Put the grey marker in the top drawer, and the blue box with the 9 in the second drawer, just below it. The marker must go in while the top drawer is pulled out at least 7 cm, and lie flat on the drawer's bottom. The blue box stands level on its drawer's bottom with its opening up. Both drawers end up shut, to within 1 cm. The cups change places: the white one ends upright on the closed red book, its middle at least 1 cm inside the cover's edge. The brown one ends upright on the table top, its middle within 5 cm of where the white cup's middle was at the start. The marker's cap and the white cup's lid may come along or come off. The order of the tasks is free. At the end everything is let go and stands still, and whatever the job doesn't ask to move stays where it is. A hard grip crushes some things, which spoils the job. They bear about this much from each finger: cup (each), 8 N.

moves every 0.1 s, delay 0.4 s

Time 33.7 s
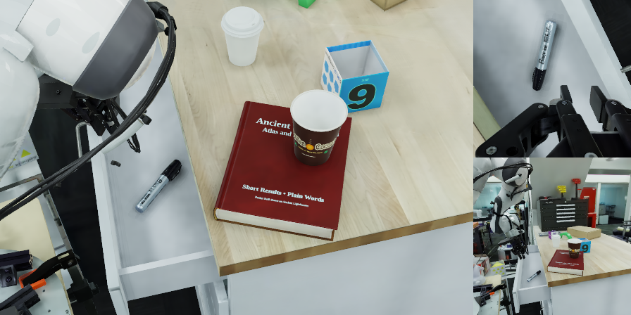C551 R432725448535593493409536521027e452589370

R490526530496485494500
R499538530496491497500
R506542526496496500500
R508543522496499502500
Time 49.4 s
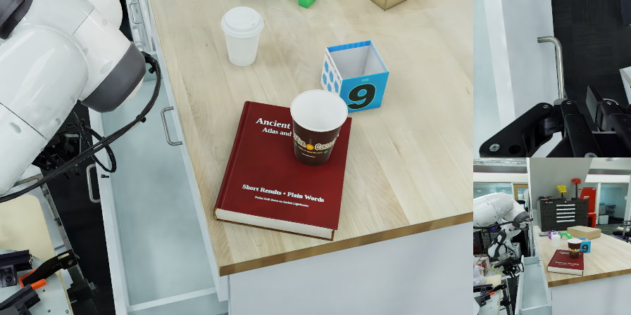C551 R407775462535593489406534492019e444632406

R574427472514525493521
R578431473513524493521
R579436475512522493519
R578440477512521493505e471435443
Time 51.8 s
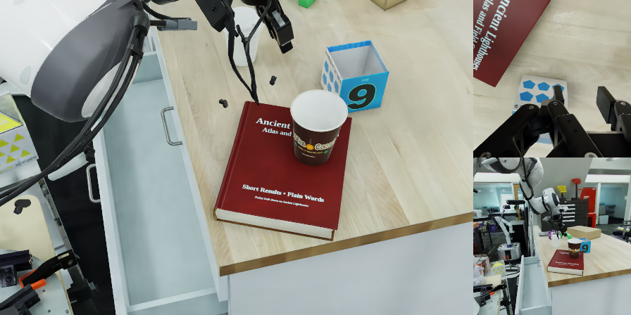C551 R524685468533594509468502595040e455586359

R532520511499505499500
R525519507498503498500
R518508503497502496500
R514497502497501495500
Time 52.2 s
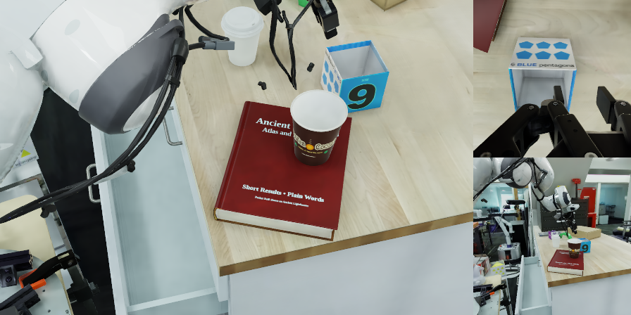C551 R541686473532594511477497597040e462596365

R512489501497501494500
R511485500497501494500
R511486499496501494500
R510487499496501494500
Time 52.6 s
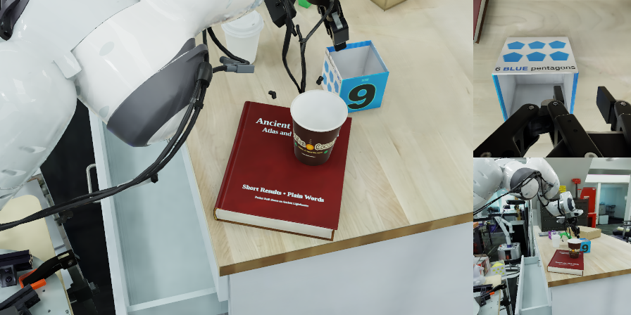C551 R544694475529595511479495598040e466603368

R508489498496500494500
R506492497497500495500
R503495496498501497500
R501497495
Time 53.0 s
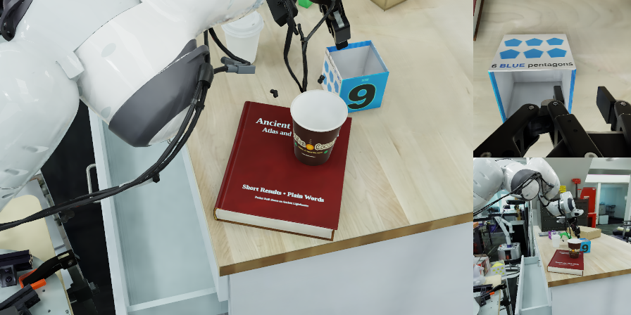C551 R546693476530595511479496598040e466603369

R500498496
R499499497
R498500498
R498501499
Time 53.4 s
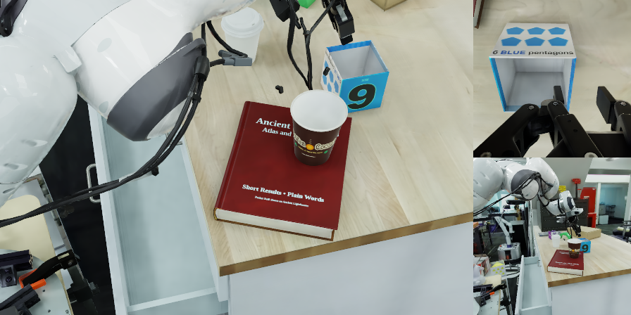C551 R547691476534594509478499598040e465603370

R497502499
R497502499
R497502499
R498501499
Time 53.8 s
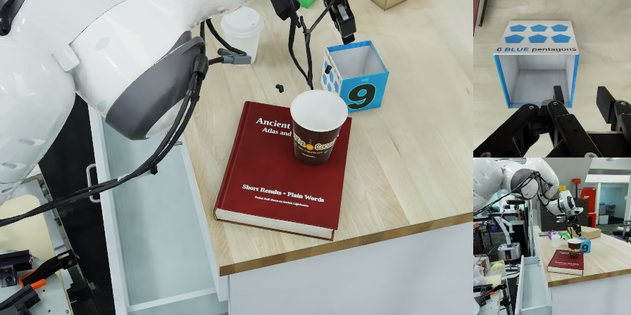C551 R548690476534594508479499598040e465603370

hold
hold
hold
hold
hold
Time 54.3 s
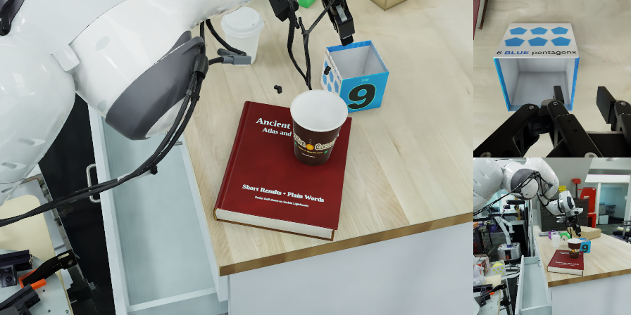C551 R547691476534594508479499598040e465603370

hold
hold
hold
hold
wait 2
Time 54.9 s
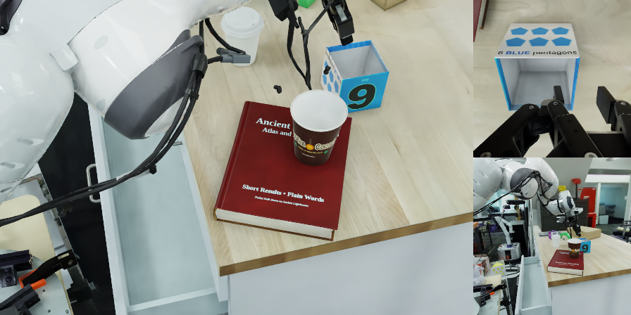C551 R547691475534594508479499598040e465602370

R502509502
R504519503500498500500
R507526503
R509532505
R510530507
R510527509
R509520510
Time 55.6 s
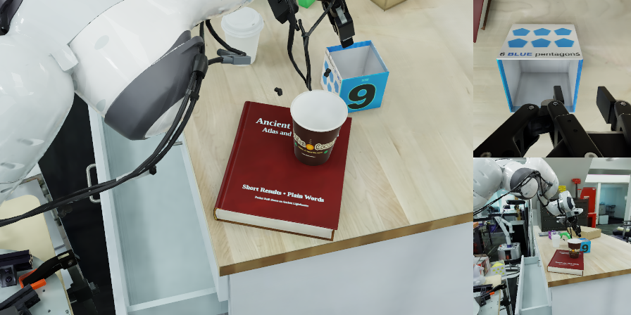C551 R547693474534594507479500598040e466603370

R509515511
R509511512
R510509512
R510508512
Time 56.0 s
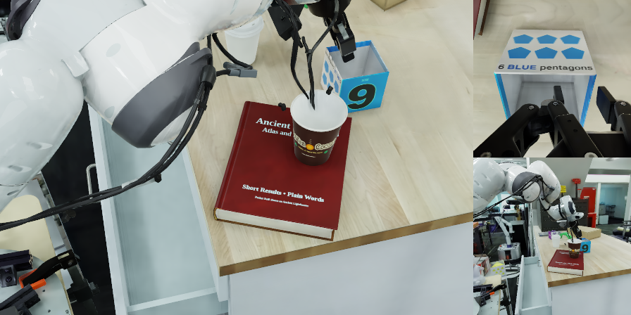C551 R549701473534594507478500597040e467606370

R509507512
R509506512
R508506511
R508506511
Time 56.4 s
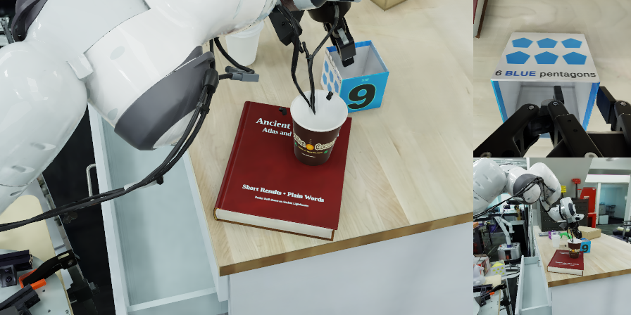C551 R549702473534594507477501597040e468607371

R508506511
R508505510
R508501508
R508498504
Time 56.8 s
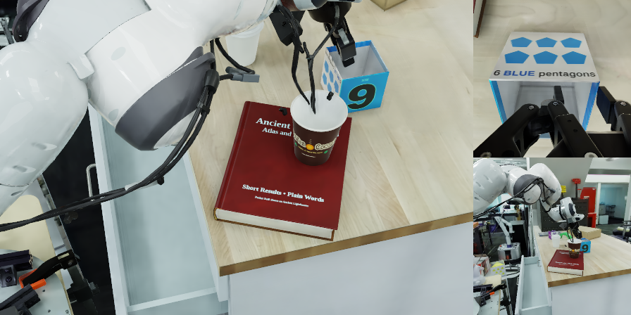C551 R549702474534594507477501597040e468607371

R506495501
R503495499
R500496498
R497498498
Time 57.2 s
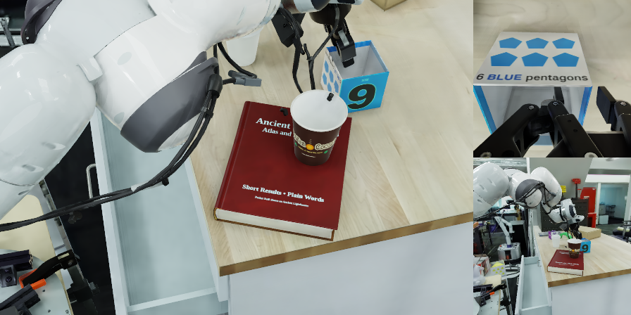C551 R550705476534594508478500597040e469610373

R496499497
R497499497
R497499497
R497499497
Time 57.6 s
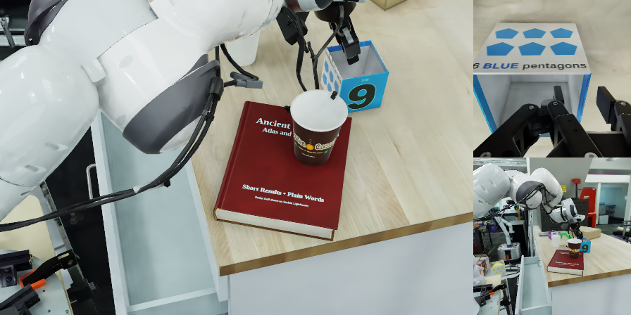C551 R552704477534594509478499598040e469611373

R497499497
R497499497
R497499498
R497499498
R497499498
R497499499
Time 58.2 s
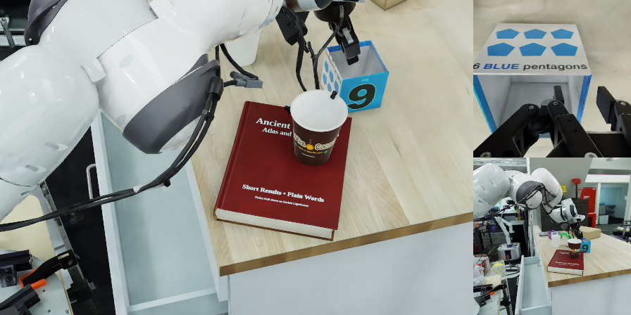C551 R552704477534594508478499598040e469611373

R498500499
R499500499
hold
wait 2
R500500499501501500460
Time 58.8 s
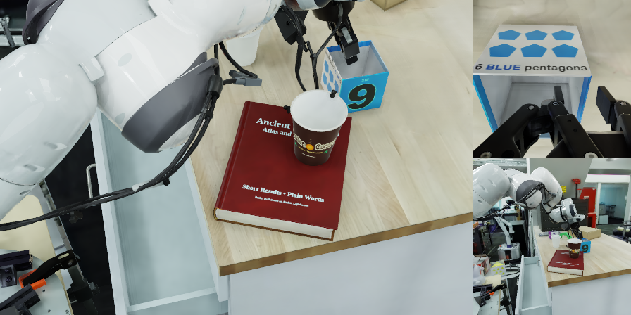C551 R551704477534594508478500597040e469611373

R500500499501501500460
R500500500501501500463
R500500501501501500480
hold
hold
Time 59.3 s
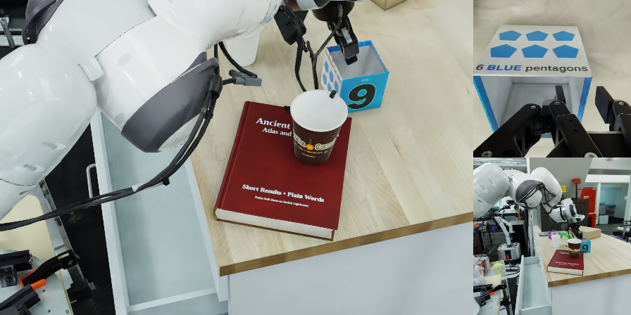C551 R551704476534594508478500597029e469611373

hold
hold
hold
hold
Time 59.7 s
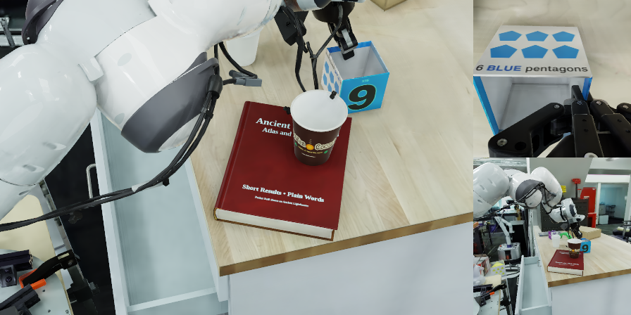C551 R551704476534594508478500598003e469610373

hold
hold
R499489500
R499478500
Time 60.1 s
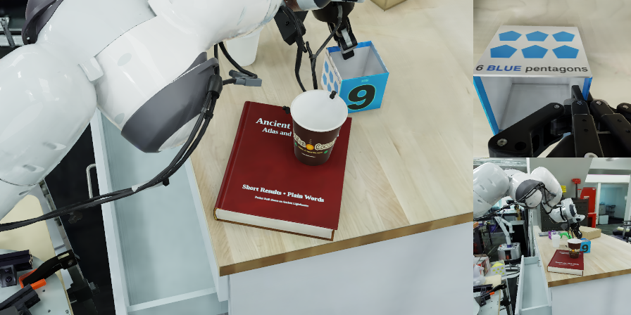C551 R551704476534594508479499598003e468610373

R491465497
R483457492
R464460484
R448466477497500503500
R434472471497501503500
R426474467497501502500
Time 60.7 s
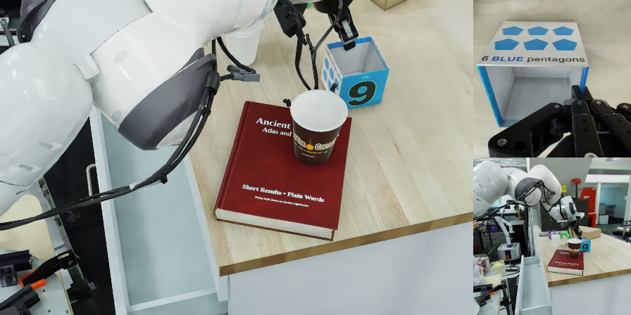C551 R551696478536593511478497597001e467606371

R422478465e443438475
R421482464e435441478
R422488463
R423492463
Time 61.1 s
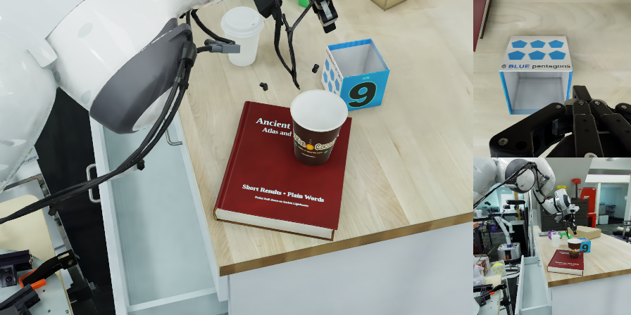C551 R538687475535593510477498597000e461595366

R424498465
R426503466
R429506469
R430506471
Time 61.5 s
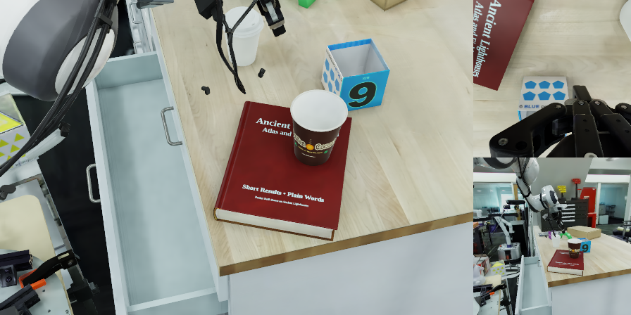C551 R511683466533594509477499597000e443579359

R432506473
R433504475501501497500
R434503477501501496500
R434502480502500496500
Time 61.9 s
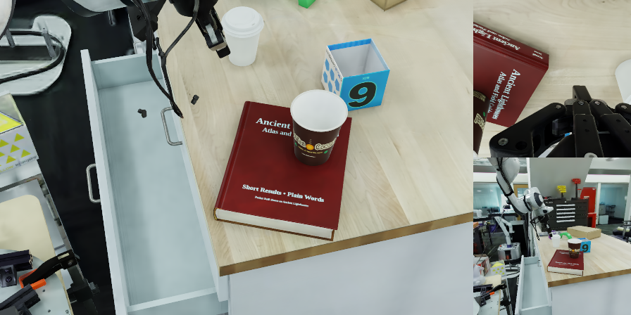C551 R487688456531595508477499597000e425570356

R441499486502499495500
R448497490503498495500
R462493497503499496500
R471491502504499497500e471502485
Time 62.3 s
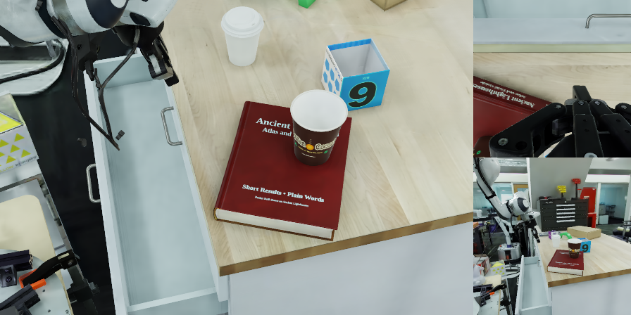C551 R465695446530595506479500598000e406567354

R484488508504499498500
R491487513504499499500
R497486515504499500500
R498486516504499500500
